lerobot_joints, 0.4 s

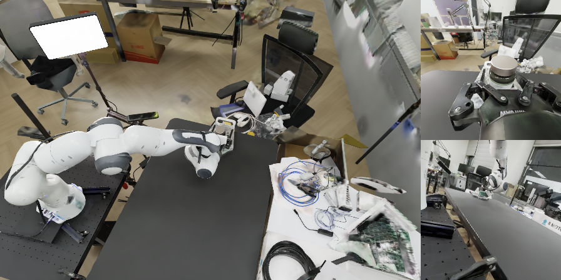R joints 23 62 12 -75 90 132 46, 618 555 82, 1 94 -34, 100 -1 0, 84. Camera 770 -262 1188, -14 56 -81, 97 24 -1
{"j1.pos": 22.7, "j2.pos": 62.1, "j3.pos": 11.8, "j4.pos": -74.8, "j5.pos": 89.8, "j6.pos": 132.1, "j7.pos": 45.6, "grip.pos": 100}

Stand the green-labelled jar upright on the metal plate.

{"j1.pos": 18.4, "j2.pos": 50.3, "j3.pos": 10.7, "j4.pos": -87.1, "j5.pos": 89.2, "j6.pos": 128.4, "j7.pos": 45.4, "grip.pos": 100}
